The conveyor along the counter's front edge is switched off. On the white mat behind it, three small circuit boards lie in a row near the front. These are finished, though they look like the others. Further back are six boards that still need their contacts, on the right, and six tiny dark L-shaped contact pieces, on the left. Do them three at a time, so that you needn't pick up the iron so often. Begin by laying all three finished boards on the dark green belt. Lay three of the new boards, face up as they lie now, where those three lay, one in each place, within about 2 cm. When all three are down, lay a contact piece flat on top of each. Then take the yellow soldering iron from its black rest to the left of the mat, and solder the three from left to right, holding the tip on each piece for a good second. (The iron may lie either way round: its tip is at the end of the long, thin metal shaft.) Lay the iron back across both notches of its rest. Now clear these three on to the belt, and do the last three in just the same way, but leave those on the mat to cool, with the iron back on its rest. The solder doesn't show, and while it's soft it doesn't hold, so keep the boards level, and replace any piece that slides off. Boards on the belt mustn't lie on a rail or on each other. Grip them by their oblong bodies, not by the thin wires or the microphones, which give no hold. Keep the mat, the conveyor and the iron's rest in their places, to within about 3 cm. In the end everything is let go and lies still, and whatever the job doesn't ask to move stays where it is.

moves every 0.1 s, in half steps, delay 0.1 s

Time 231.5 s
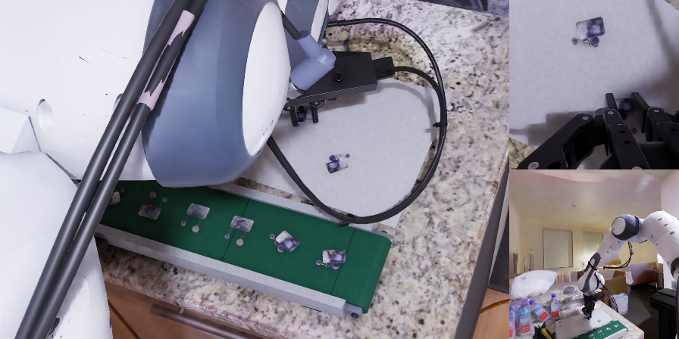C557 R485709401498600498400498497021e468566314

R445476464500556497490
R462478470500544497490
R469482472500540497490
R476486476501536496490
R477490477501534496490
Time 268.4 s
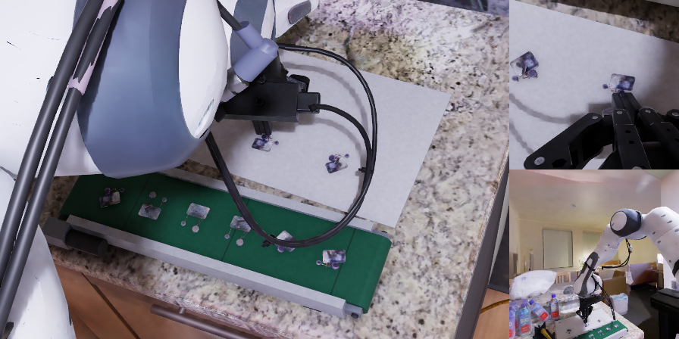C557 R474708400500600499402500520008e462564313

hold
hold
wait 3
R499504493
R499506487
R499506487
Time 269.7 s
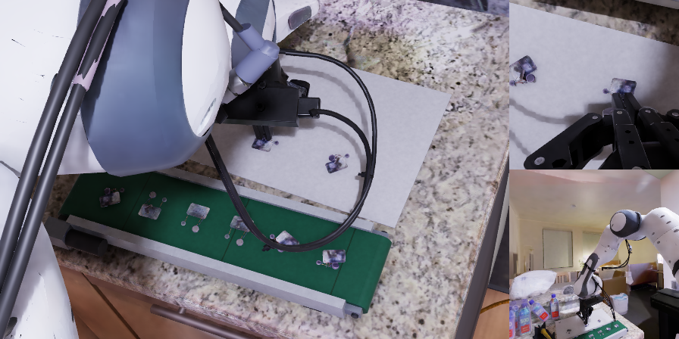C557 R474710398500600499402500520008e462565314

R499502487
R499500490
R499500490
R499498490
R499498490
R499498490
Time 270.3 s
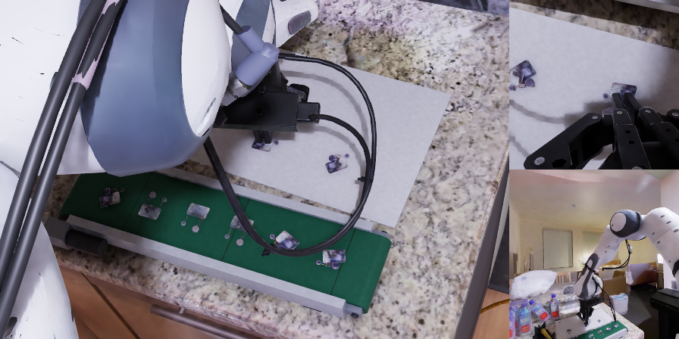C557 R474711398500600499402500520008e462565314

R499496493
R499496493
R499496493
R500496494
R500496497
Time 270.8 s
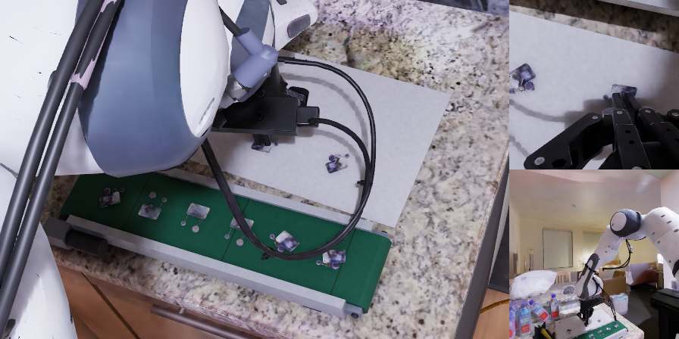C557 R473711397500600499402500520008e462564314

R501496499
R501496501
R501496501
R501496501
hold
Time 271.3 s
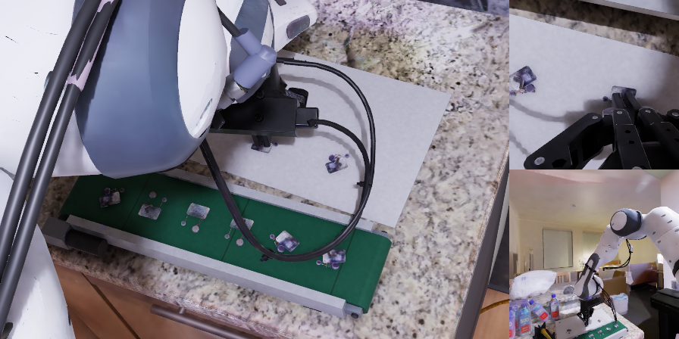C557 R473710397500600499402500520008e462564313

hold
hold
hold
R500502500499498499518
R500502500499498499518
R500500500499498499517
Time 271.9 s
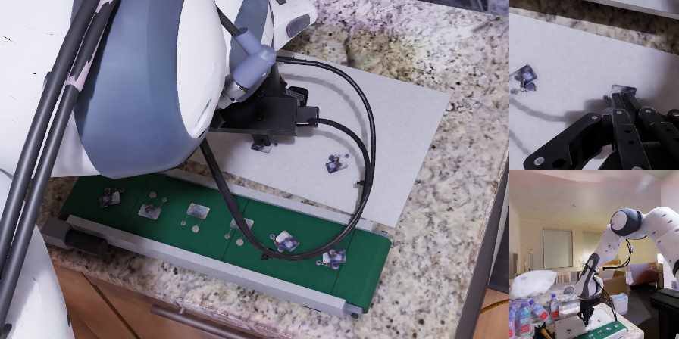C557 R473710397500600500402500520017e462564313

R501500499500500500508
R503500500
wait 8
R496484510500496500500
R490468518500492500500
R476466544499484501500
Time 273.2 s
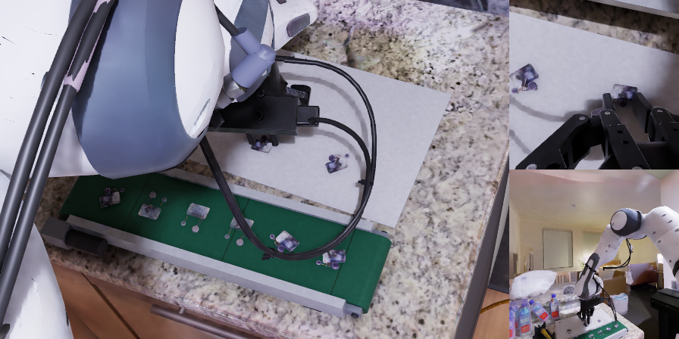C557 R474710397500600500402501520026e462564313

R462472566499476501500
R452482582499472501500
R447496592499468501500
R447510597497468503500
R447520603497466503500
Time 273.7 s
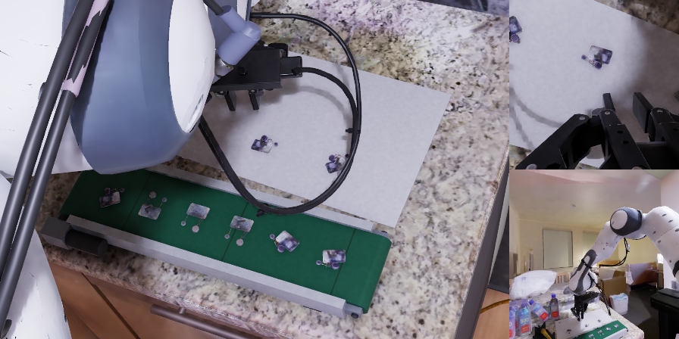C557 R467702409501600500400501506026e460565315

R463526582497474503500
R461526583497474503500
R460524588497472503500
R453520595497470503500
R447520603499468501500
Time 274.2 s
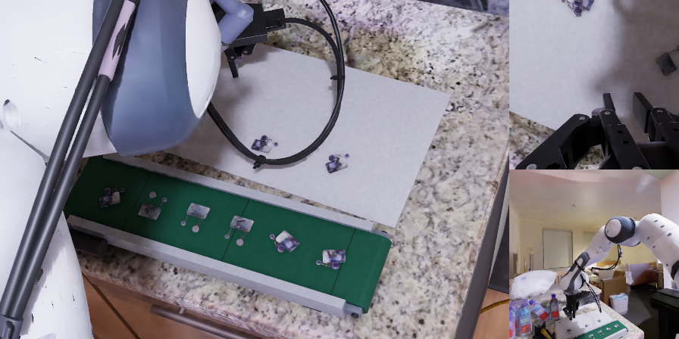C557 R461703422501600500400501491026e459573321

R447522600499468501500
R454524587499472501500
R462530575497476503500
R469534565497478503500
R473534558499480504500
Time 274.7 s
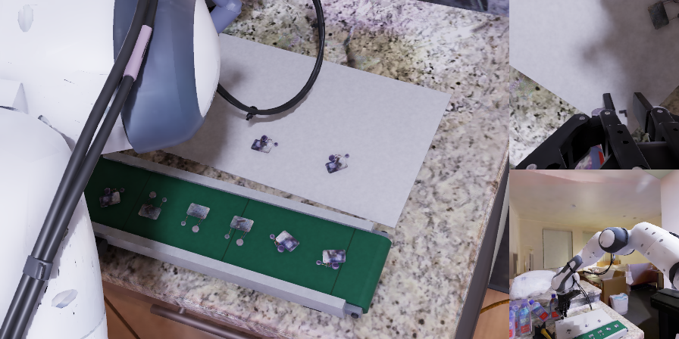C557 R454703434501600500402501479026e457582327

R477530545499484504500
R479534535500488503500
R482534527499488501500
R482534521499490501500
R483532517497490503500
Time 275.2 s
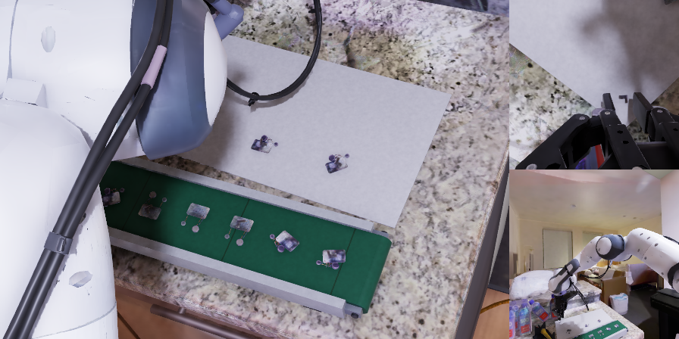C557 R453706439501600500404501473026e457589331

R486530514497492503500
R486528511499492504500
R487526510500492503500
R487526510500492503500
R486524511500494503500
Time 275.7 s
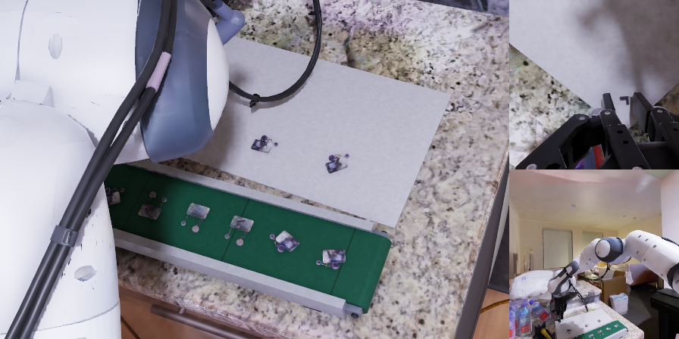C557 R453709439501600499404501473026e457591332

R486524511500494503500
R486526511500494503500
R486524511500494503500
R486522511500494503500
R486520511500494503500
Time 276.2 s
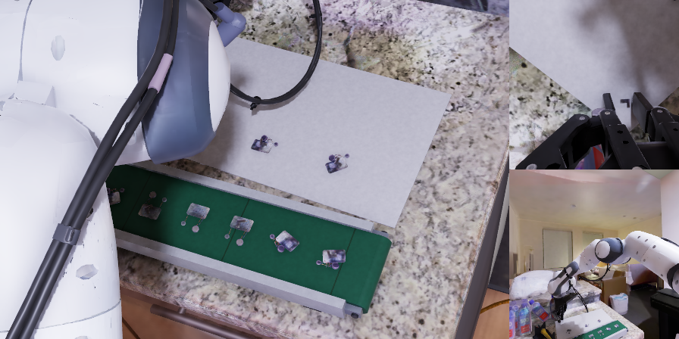C557 R453710439501600499404501473026e457592332

R486518511500494503500
R486518511500494503500
R486518511500494503500
R487516510500494503500
R490512507
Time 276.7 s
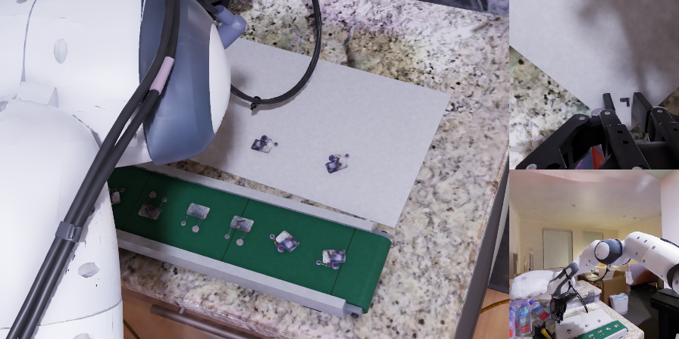C557 R452711440501600499404501471026e457593332

R493506504
R497504500
R497504497
R497504497
R497504497
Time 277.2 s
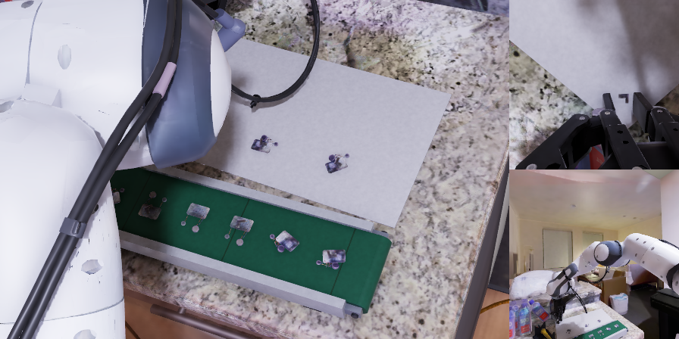C557 R451712441500600499405500470026e456595333

R499504496
R497504497
R497504497
R499504496
R499504496
R499504496
R499504496500500500474
R500504497500500500474
R499504496500500500478
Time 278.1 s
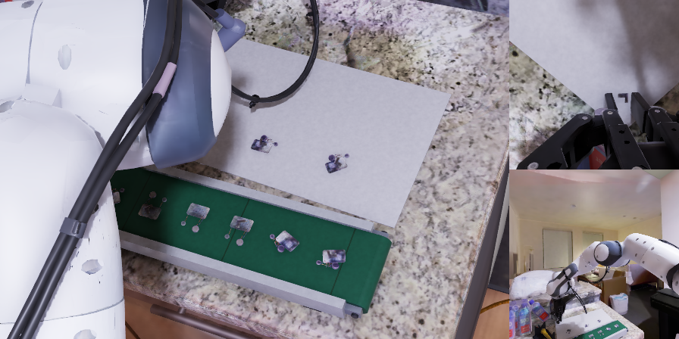C557 R451712441500600499405500470017e456595333

R499504496500500500488
R499504496500500500493
R499504496500500500493
R499486493500492500493
R497470489500484500493
R494462469500470500493
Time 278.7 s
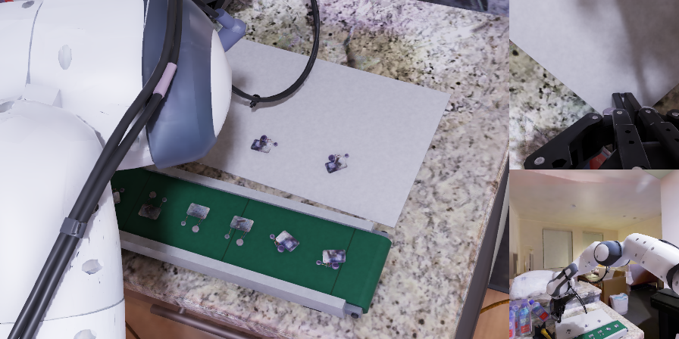C557 R451712441500600499406500467008e457594333

R490456450500460500493
R490456433501452499493
R495456426503448497493
R497456424504444496493
R499456419507444496493
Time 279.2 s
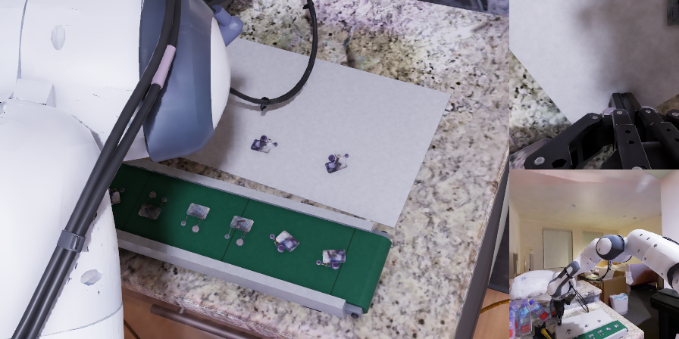C557 R447711433498600496416497445008e458588330

R499456422507444496493
R502456428507448496492
R506456443507460496493
R507458453507466496493
R510462462509470494493
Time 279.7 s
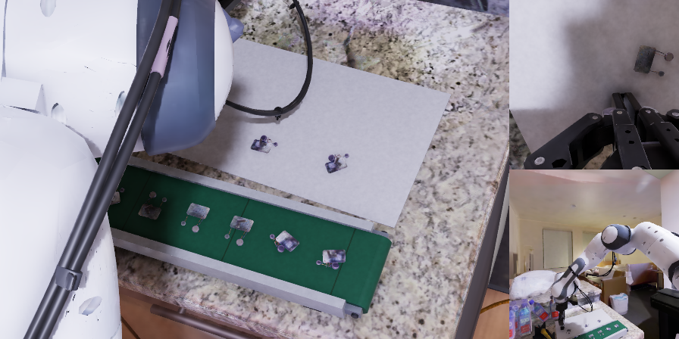C557 R444711420498600495438495421008e460579325

R510464470510472496493
R510464476510476496493
R511464480508480497493
R511468486507482496493
R513472490507484496493
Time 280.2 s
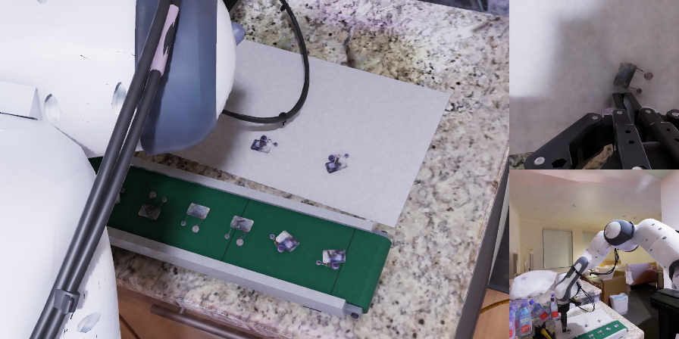C557 R443711415499600496449495414008e461575323

R511476494510486496493
R511474497510490496493
R511474497507494496493
R511474497507496496493
R511474500507496496493
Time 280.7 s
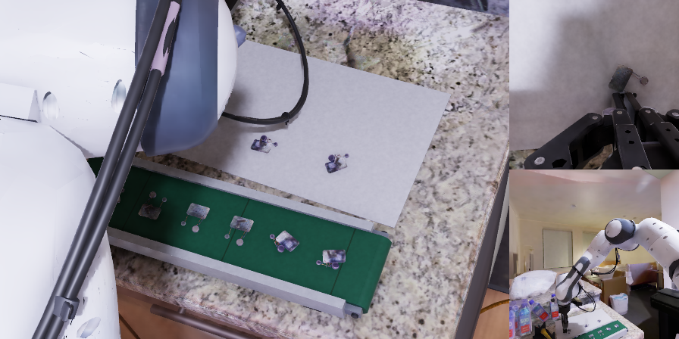C557 R443711413499600497454496411008e461574322

R511474500507496496493
R513474501506496497493
R511474503506498497493
R510476504
R506482503
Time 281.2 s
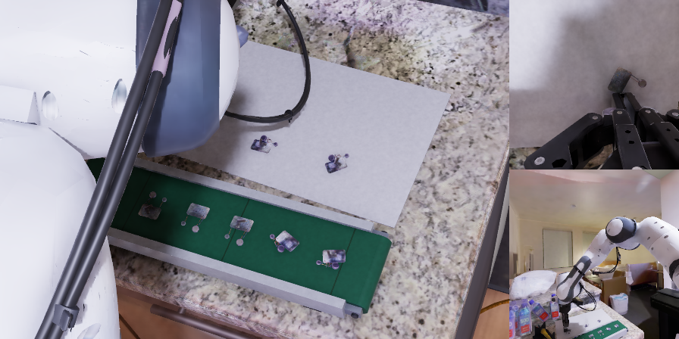C557 R444710413500600498455498411008e462573321

R500492503
hold
R497504503
R499506501
R500506503
R499506504
R499504504
R499504504
R499504504
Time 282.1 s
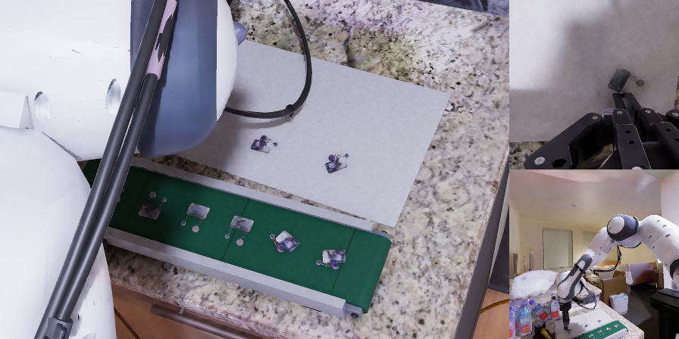C557 R444708413501600499456500410008e462571320

R499504504
R499504504
R504508501
R508510500
R511508500
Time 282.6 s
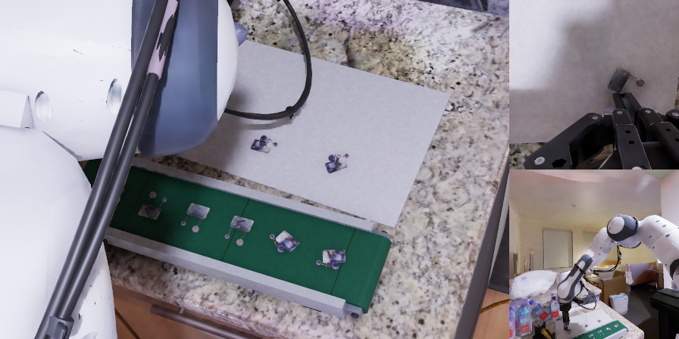C557 R444708413500600499455500411008e462572320

R516508499
R517508497
R517508497
R516506496
R513506496
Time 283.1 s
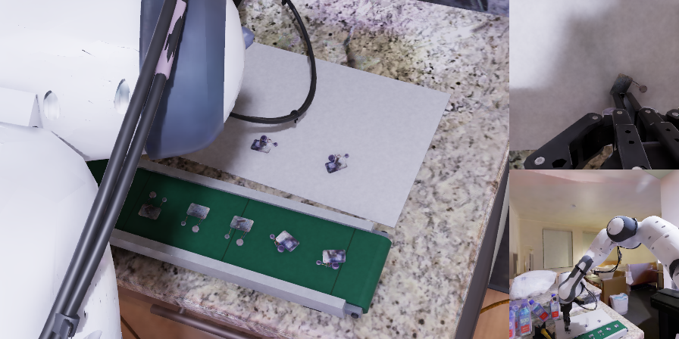C557 R446710413500600499455499411008e463572320

R511504494
R510502496
R510500496
R510500496
R509500494
R507500496
R504498496
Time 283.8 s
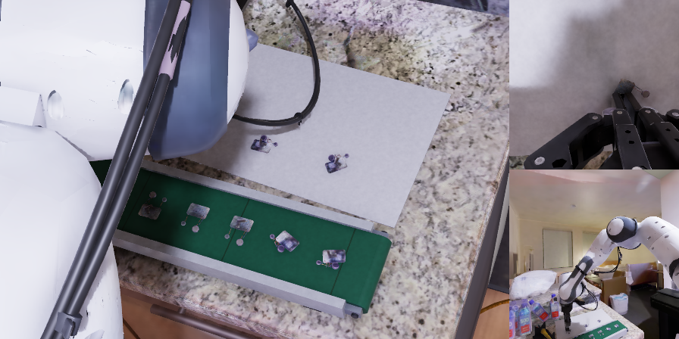C557 R447711412500600499454500411008e463573321

R503498497
R501496499
R501496499
R501496499
R501496499
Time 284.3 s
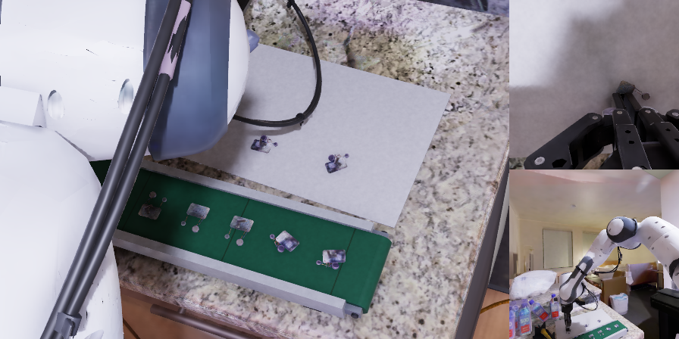C557 R447711412500600499455500411008e463573321

R500496497
R500496497
R500496497
hold
hold
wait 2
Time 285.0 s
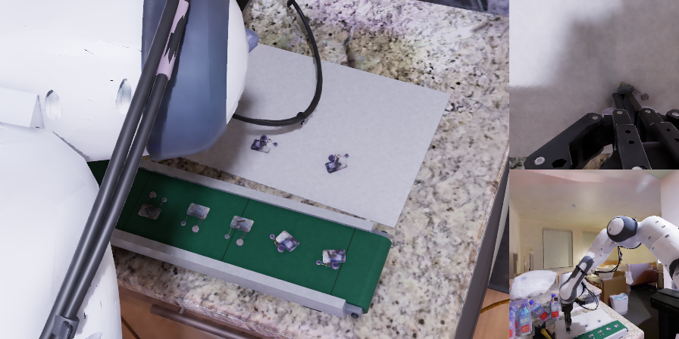C557 R447710412501600500455500411008e463572320

R499500499500500500518
R499500501500500500518
R499500501500500500517
R499500501500500500508
R499484501500500500526
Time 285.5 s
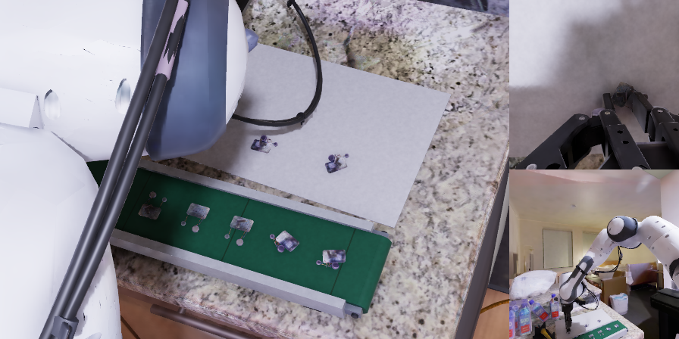C557 R447710412501600499455500410026e463572320

R499470501500500500526
R500456500497486494523
R499450496493470490514
R497448492492458486505
R496448493490452482500
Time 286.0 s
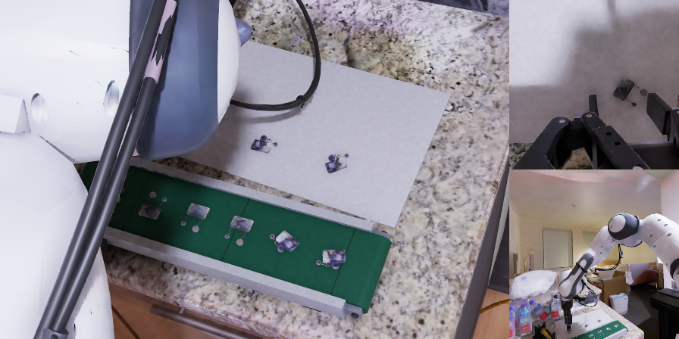C557 R448705413503600500463501407052e462569318

R496450496492450480500
R497452497493450479500
R494454500493448479500
R490454501494448477500
R482460501496448479500
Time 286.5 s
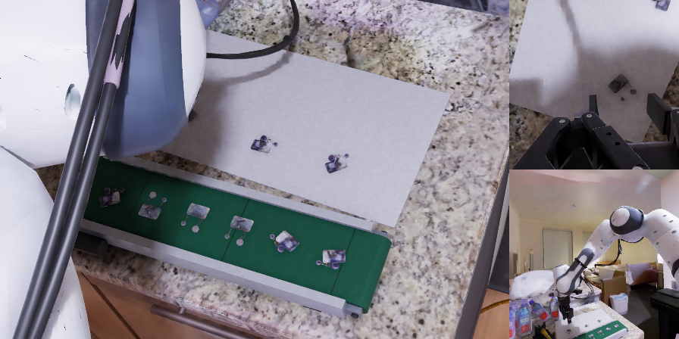C557 R447696413515599501494502400052e458565315

R473466501497450477500
R466476500499450479500
R463484500499450479500
R460492500502450479500
R460494503503450480500
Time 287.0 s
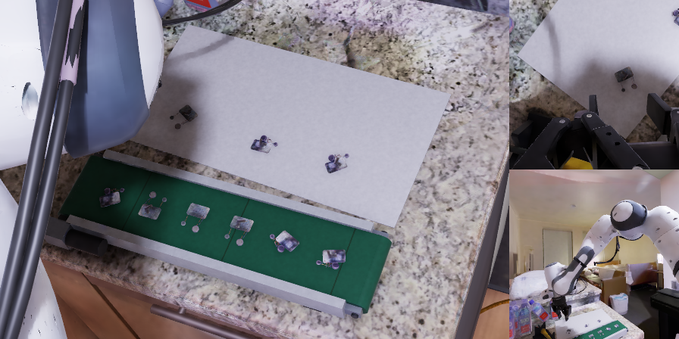C557 R441691414526596508526501404052e454563313

R458496505506448480500
R458498508509448483500
R456498510510448484500
R459498510510448484500
R460496511513450484500
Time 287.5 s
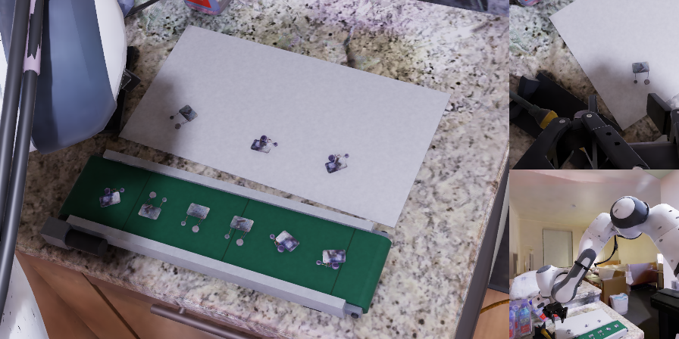C557 R432691415532592521556500417052e450562312

R460496511514450486500
R460496511514450486500
R459496510516450487500
R459498513517450489500
R459500515517450492500
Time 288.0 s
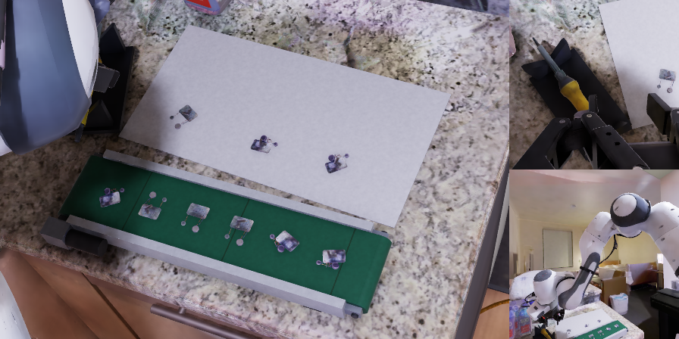C557 R423691417529586541582499443052e447561311

R463508522518452493500
R467514527518454493500
R474524531518454496500
R479534535518454499500
R484542541517454500500
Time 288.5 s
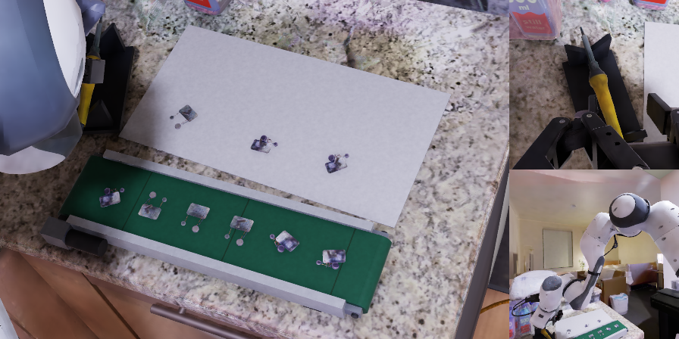C557 R418692419518579559596498474052e446562312

R487548549518456501500
R488550554513470504500
R488550554507486507500
R487544552503496508500
R484536547501498507500
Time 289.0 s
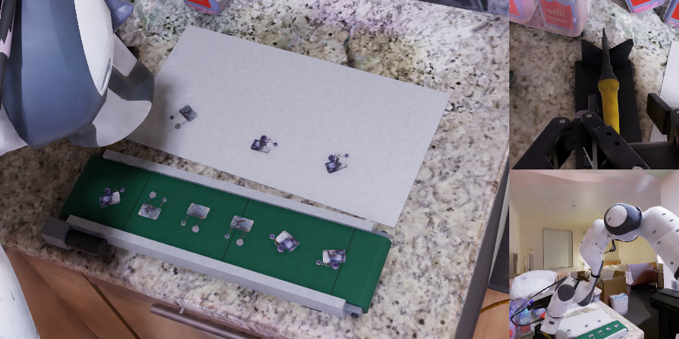C557 R419698423508574566600496492052e447567317

R484532541501500507500
R486528537501500507500
R487528535501500507500
R489524531501500507500
R489522528501498507500
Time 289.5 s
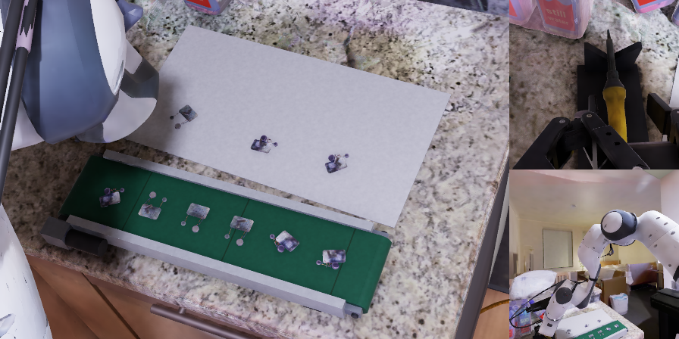C557 R419701427507574566600497492052e447571320

R490520527501498507500
R490518527501500507500
R491518525501502507500
R493518524501502507500
R493516521501502507500
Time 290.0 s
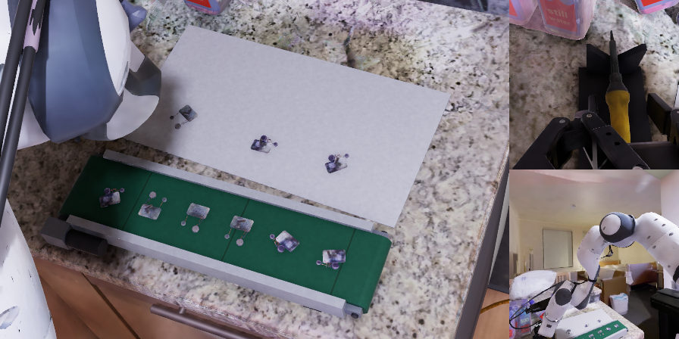C557 R418702428507574567600497493052e447572321

R493516521501502507500
R491514520501502507500
R491512520501502507500
R493512516500500506500
R494510511
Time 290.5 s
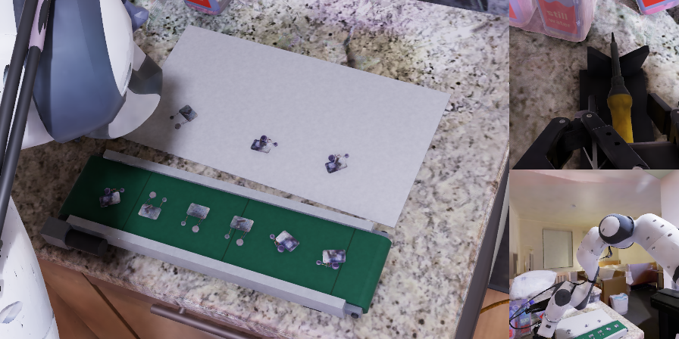C557 R418704430506574567600498493052e448574322

R496506507
R497502503
R497498500
R497496497
R499496496
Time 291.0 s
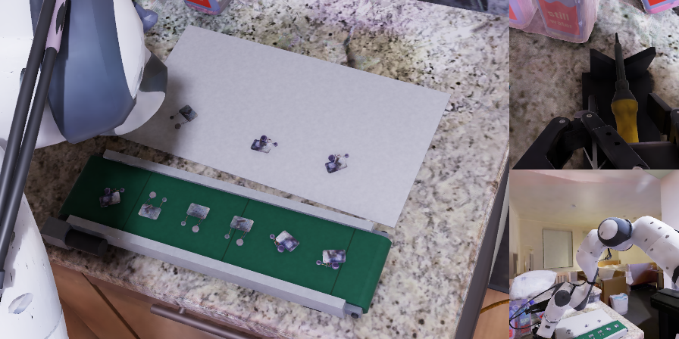C557 R417705431505574567600500493052e448576324

R500496497
R503496497
R503496497
R503496497
R503496497
R503496497
R503498497500500500460
R504500499500500500460
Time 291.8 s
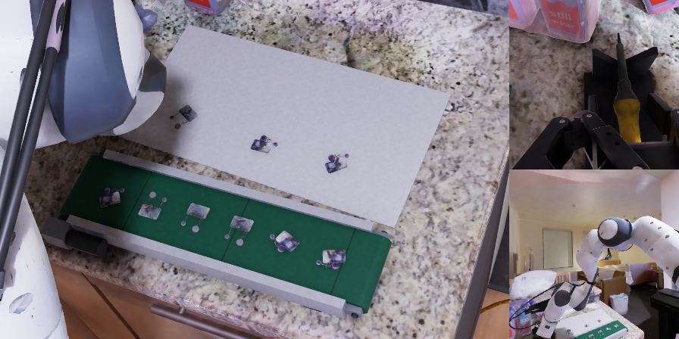C557 R417705431505574567600500493049e448576324

R504500499500500500460
R503500500500500500461
R501500499500500500471
R501500499500500500476
R501478499500500500476
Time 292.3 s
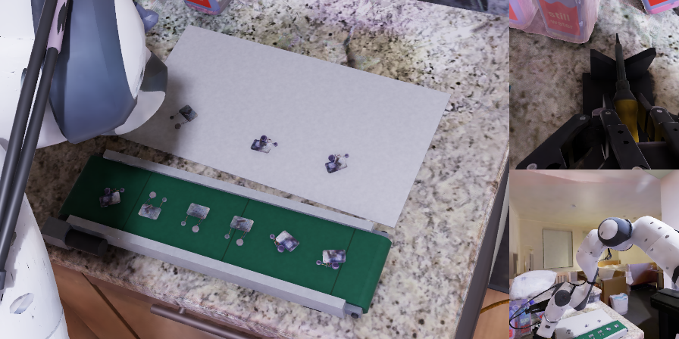C557 R417705431505574567600500493025e448575323

R501458499500500500476
R501438496499502499490
R507426490
R517432477487514499490
R521444468479522498490
R520462466479522498490
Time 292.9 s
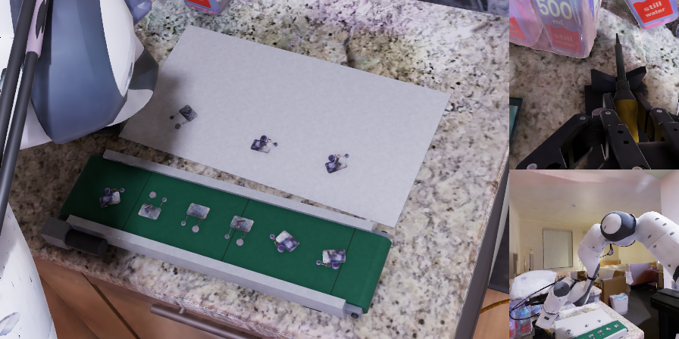C557 R418695432505576565599502489025e448571320

R524478456473526501490
R534488446469530500490
R544496439465534501490
R544500434462536504490
R543502429460536508490
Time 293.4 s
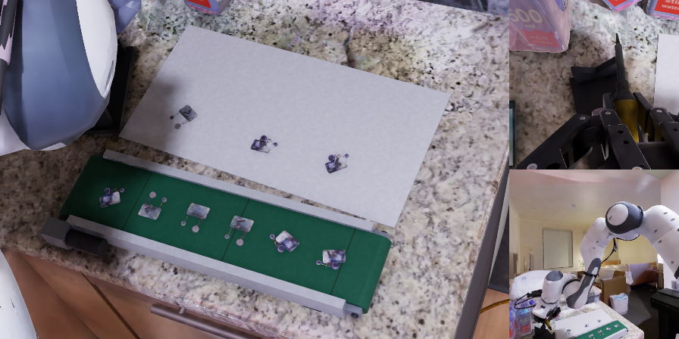C557 R421691427512586550595504470025e449565315

R544502428460536508490
R541502428460536511490
R538504428460536514490
R536504428462536518490
R534502429463536520490
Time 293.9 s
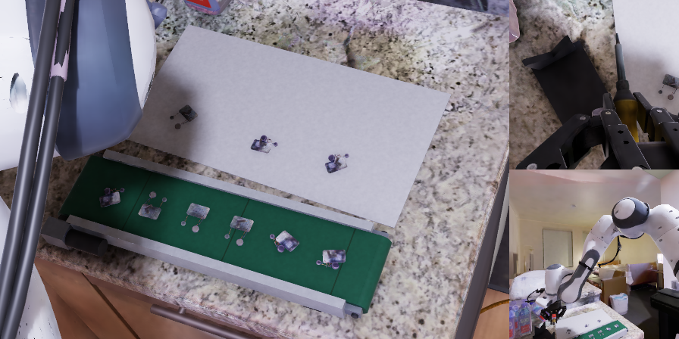C557 R429691417513595527584503446025e455562312

R531504429465536521490
R529504429466536522490
R517502444473524515490
R513506448477518514490
R507508451482514513490
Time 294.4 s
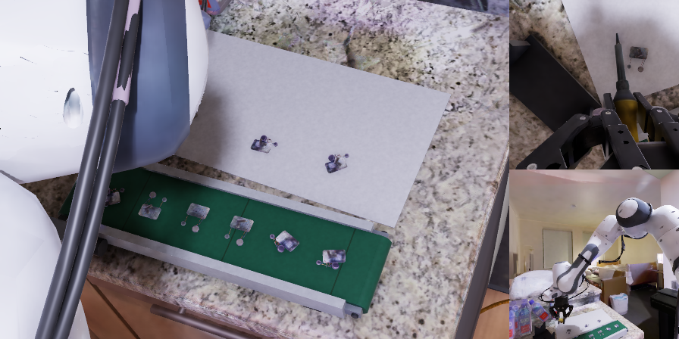C557 R435692409505599509569503428025e461561310

R504510451482512513490
R504510456484508510490
R502510465487504507490
R497514469489500506490
R493516473490498504490
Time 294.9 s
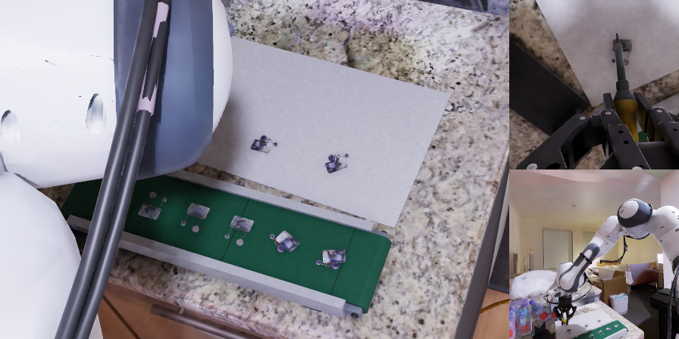C557 R438694405500600503563503422025e463560309

R490514476492498503490
R490514479492496503490
R492516483493498504490
R492516486493498504490
R490516487494498503490
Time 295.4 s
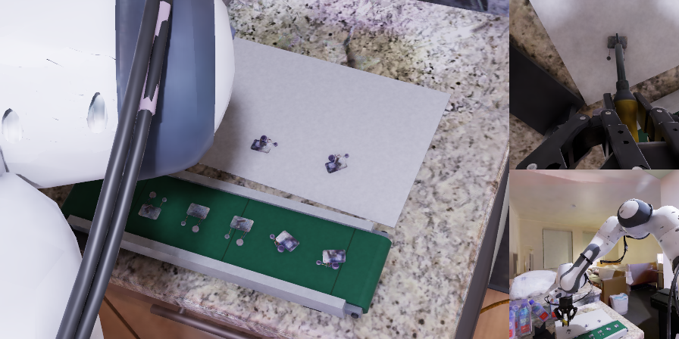C557 R438695403500600502563502422025e463560310

R492516489494498503490
R492514489494498503490
R490514490494498503490
R492512491494498503490
R492512491494498503490
R492510491494498503490
R493506493
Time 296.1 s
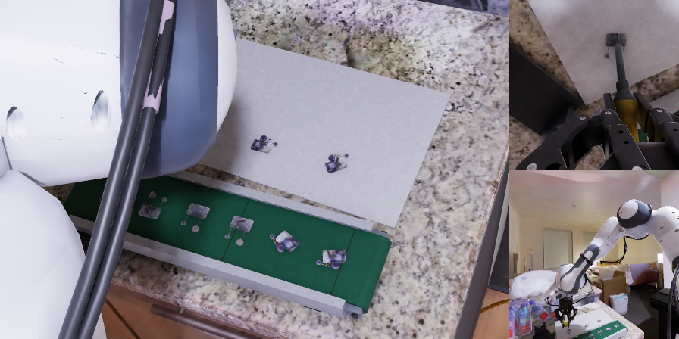C557 R437697402499600501563501422025e464561310

R496502496
hold
hold
R500496503
R500496503
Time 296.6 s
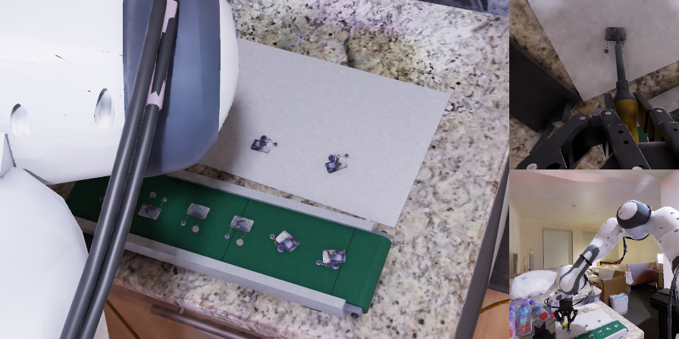C557 R437697402498600499564501423025e464561310

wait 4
R501504499
R503510497
R504512496
R503514494
R504510496
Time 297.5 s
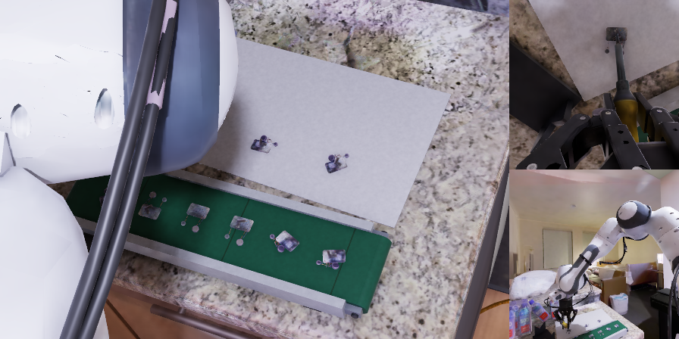C557 R437698402498600499564500423025e464562311

R503508497
R504506499
R504506499
R504506499
R504504499
R504504499
hold
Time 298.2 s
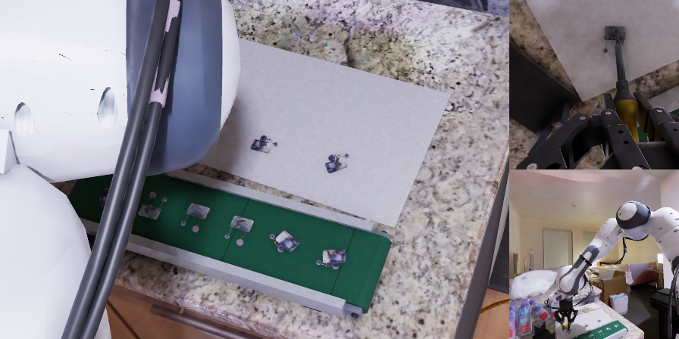C557 R437698401498600498564500423025e464562311

hold
hold
hold
hold
hold
